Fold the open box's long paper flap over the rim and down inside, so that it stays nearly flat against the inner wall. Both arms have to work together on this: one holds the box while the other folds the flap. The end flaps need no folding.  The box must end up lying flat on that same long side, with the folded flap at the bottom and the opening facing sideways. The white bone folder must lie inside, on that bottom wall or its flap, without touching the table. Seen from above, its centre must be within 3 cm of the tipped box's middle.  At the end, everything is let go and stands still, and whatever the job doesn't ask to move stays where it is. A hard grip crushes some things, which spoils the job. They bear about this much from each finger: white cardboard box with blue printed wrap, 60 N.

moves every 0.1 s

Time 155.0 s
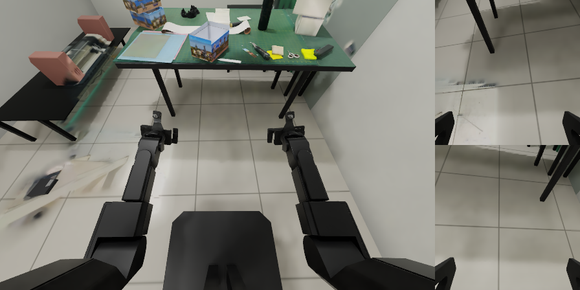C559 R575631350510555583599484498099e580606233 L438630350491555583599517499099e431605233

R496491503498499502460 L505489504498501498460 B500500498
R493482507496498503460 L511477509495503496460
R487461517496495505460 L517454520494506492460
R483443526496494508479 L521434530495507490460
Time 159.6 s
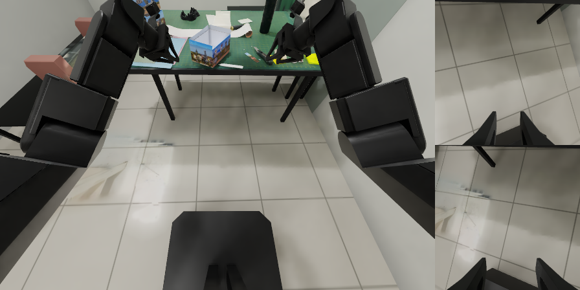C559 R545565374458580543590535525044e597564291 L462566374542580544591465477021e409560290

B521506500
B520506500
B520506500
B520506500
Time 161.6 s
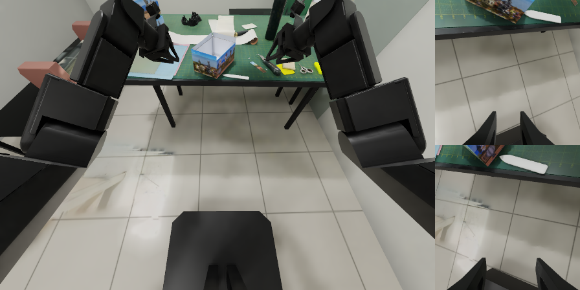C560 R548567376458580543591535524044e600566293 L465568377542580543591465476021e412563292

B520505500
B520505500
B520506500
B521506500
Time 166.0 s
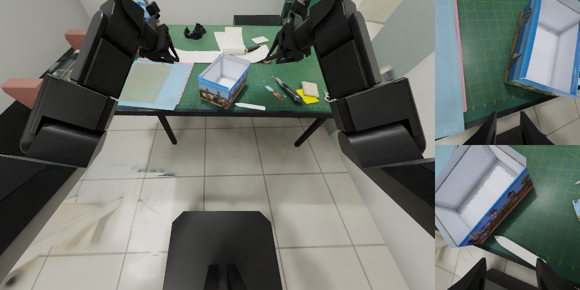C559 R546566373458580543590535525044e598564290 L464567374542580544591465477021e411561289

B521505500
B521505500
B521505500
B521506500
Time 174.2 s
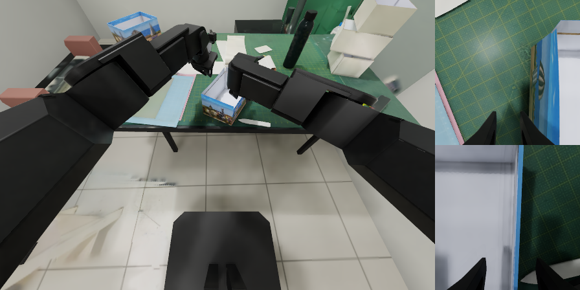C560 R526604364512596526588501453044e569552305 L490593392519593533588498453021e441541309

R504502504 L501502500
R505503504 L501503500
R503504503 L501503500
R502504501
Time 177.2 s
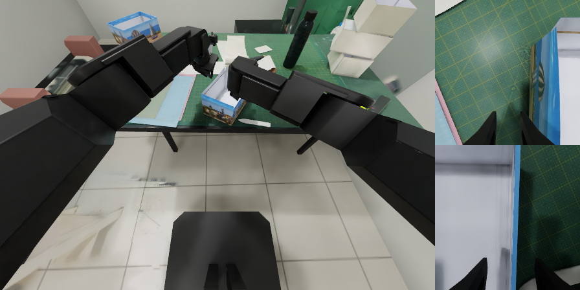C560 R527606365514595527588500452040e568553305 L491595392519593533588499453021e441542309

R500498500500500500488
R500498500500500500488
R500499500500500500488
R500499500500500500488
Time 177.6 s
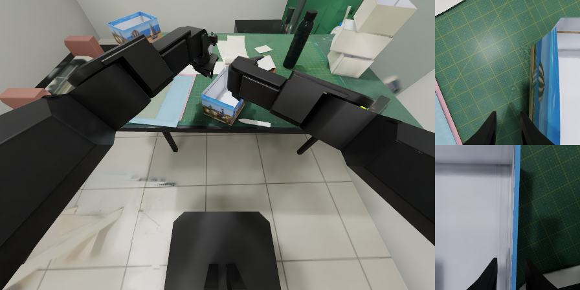C560 R527606365514595527588500452021e568553305 L491595392519593533588499453021e441542309

R500499499500500500488
R500499500500500500489
R500499500500500499492
R500499500500500500495
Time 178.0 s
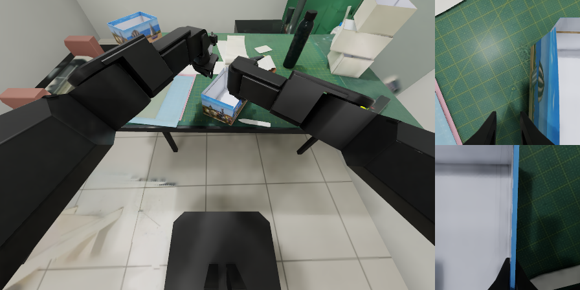C560 R527606365514595527588500452002e568553305 L491595392519593533588499453021e441542309

hold
hold
hold
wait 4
L504499497
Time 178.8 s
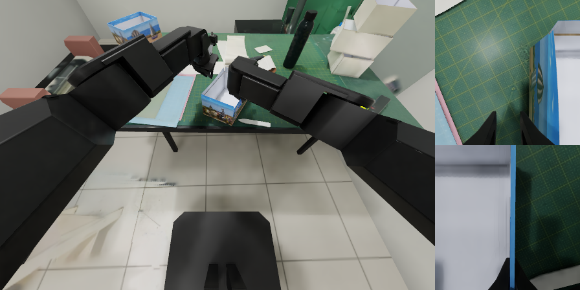C560 R527606365514595527588500452002e568553305 L491595392518593533588499453021e441542309

L508499495
L516499492
L520501489
L523503488
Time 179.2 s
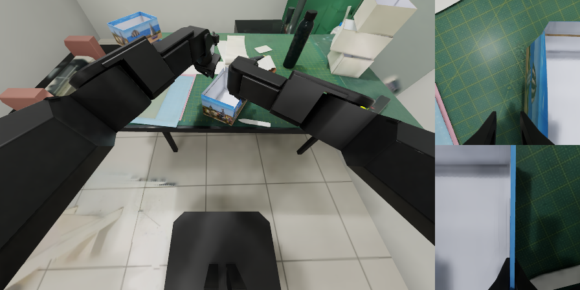C560 R527606365514595527588500452002e568553305 L493594390517593533589499455021e441543308

L525504487500503500500
L520509490500503500500
L515515493499503500500
L510519495
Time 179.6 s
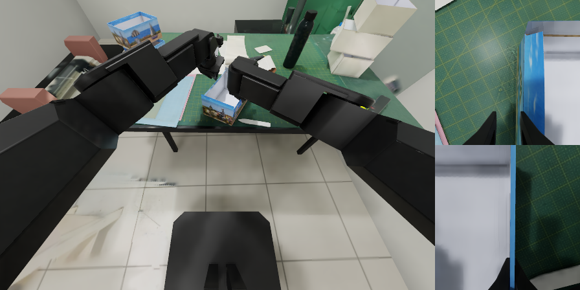C560 R527606365514595526588500452002e568553305 L496595389518592535589500454021e442544308

L510522494
L506520495
L503521494497501500500
L504515494
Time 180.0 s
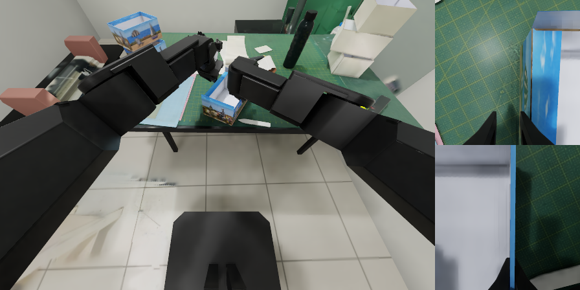C560 R527606365514595526588500452002e568553305 L495599389518592534588500453021e443545308

L506509495
L507505495
L507503495
L509493495
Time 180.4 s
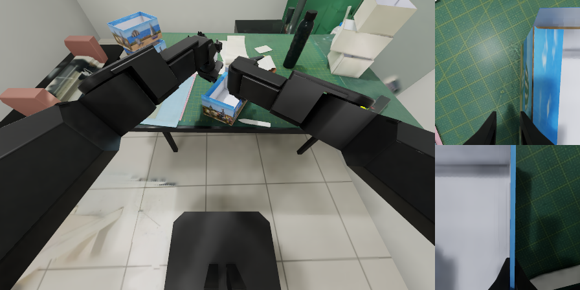C560 R527606365514595526588500452002e568553305 L495600389517593533588500453021e443545308

L511483494
L508469495
L506458494501503498500
L503456496502503498500
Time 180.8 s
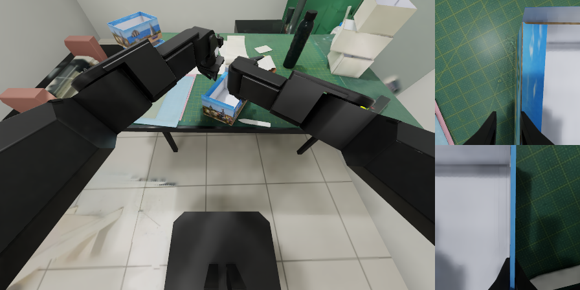C560 R527606365514595526588500452002e568553305 L496592386516594531588501452021e441543308

L497459498502502498500
L492476500
L492488502
L497496501
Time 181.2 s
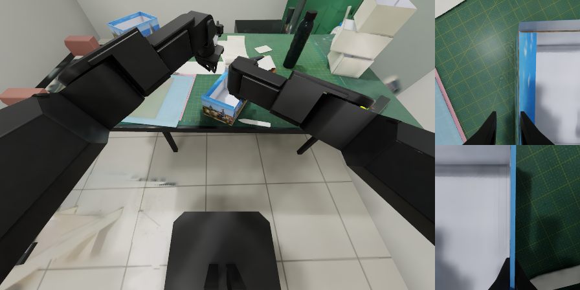C560 R527606365514595526588500452002e568553305 L495585386516593532587501451021e438541308

L499496500
L499496500
L499496500
L498496501
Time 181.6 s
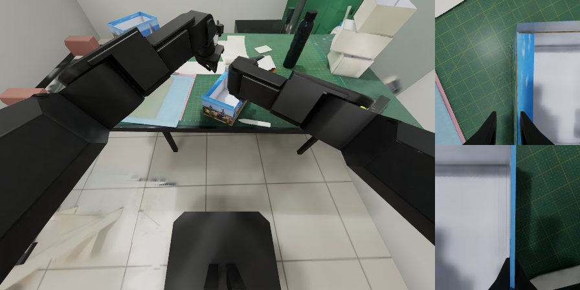C560 R527606365514595526588500452002e568553305 L495585386517593532587500451021e438541308

L498497501
L498498501
L499498501
L500498501
L499498501
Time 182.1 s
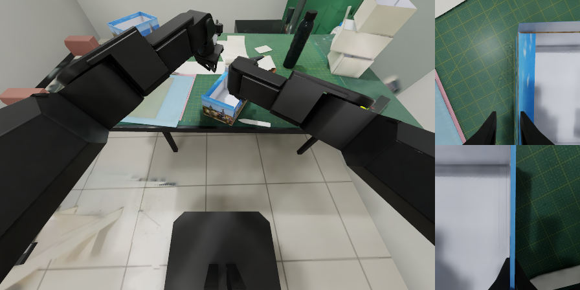C560 R527606365514595526588500452002e568553305 L495584386518593532588500452021e438540308

hold
hold
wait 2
L504506501
L509513501501499499500
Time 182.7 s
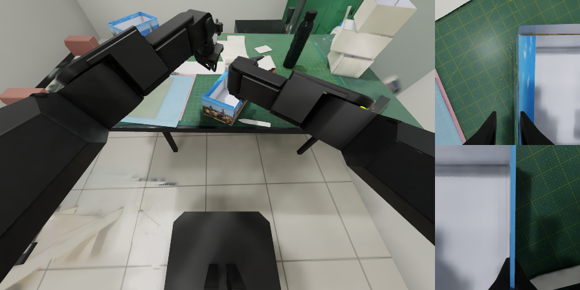C560 R527606365514595526588500452002e568553305 L495584387518592533588500452021e438541308

L514521501
L518527498
L518531495
L514528494
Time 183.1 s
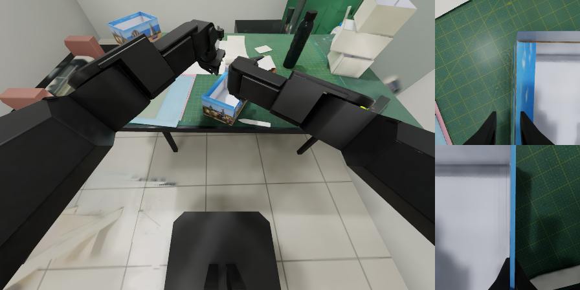C560 R527606365514595526588500452002e568553305 L497590388520592534589498454021e441543308

L508527495
L506527496
L508521494498502502500
L510519494498502502500
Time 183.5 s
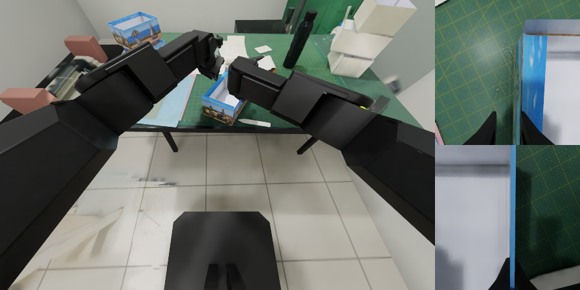C560 R527606365514595526588500452002e568553305 L496596388520592534589498454021e442545308

L510517495
L509520495
L509520493
L506522493498501502500
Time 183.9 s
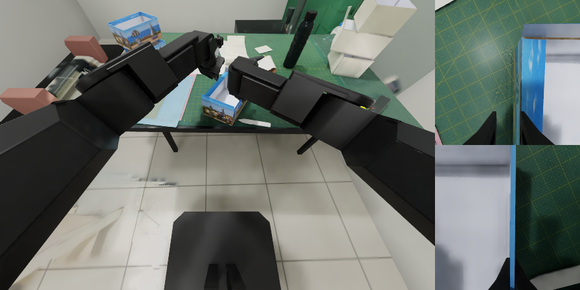C560 R527606365514595526588500452002e568553305 L497596389521591535588498453021e442545308

L504524494498501502500
L502524493497501503500
L500525493497500503500
L498526494497500503500
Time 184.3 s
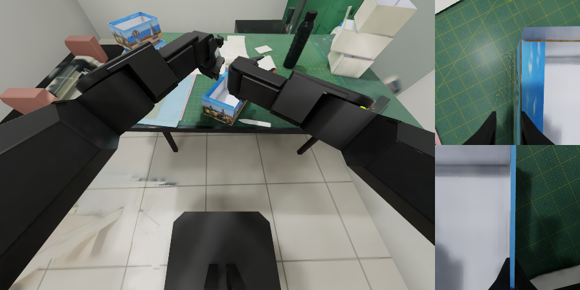C560 R527606365514595526588500452002e568553305 L497596390522591536588498452022e443544308

L498526494496500503500
L498526493496499503500
L498526493496499503500
L498526492496499503500
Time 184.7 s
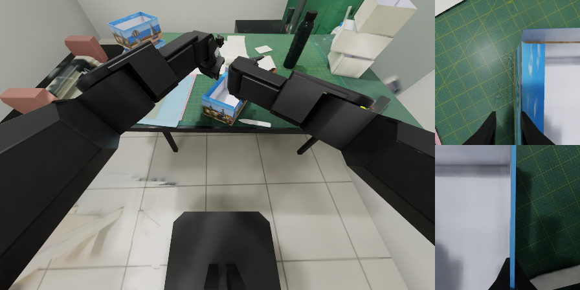C560 R527606365514595526588500452002e568553305 L497596390522591536587498451022e443544308

L498526492496499503500
L498526492496499503500
L498526492496499503500
L498526492496499503500
L498515492496499503500
L498505492496499503500
L500497491497499503500
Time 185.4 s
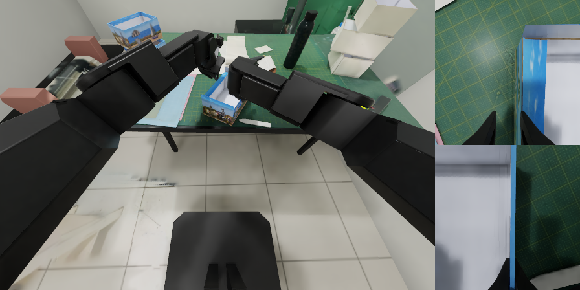C560 R527606365514595526588500452002e568553305 L497596389520592534588498453022e443544308

L505489492
L509492493
L512498492
L509506493
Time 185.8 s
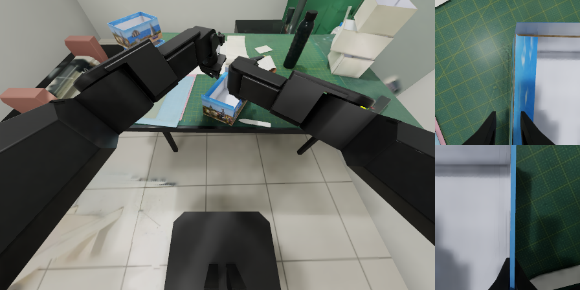C560 R527606365514595526588500452002e568553305 L498593387519592533589498454022e442544308

L507511495
L504518496
L503521495
L504517495
